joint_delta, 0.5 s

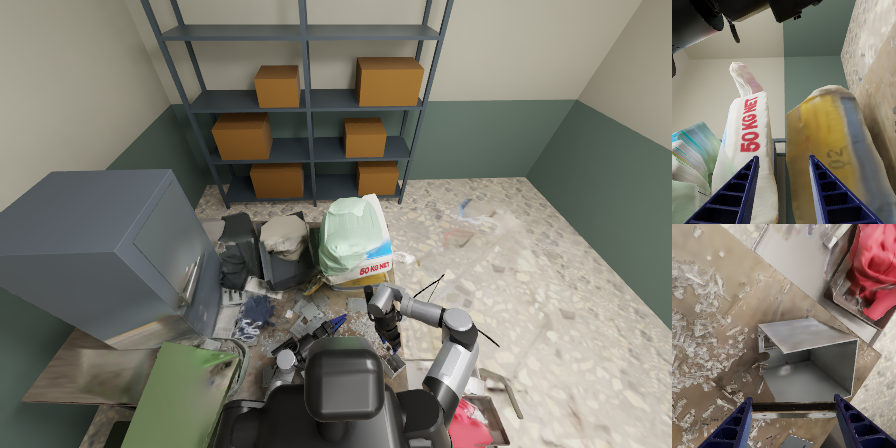R joints -77 -61 76 -100 -92 93 25, 286 -253 130, -27 -24 -93, -79 -50 35, 58. L joints 0 6 -16 -105 89 38 -95, 389 -69 204, 53 -85 0, 0 0 -100, 38. Camera -60 0 1253, 69 -4 -72, -5 -100 1

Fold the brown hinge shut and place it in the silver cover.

R558511522516531438487489 L500500500500500500500501
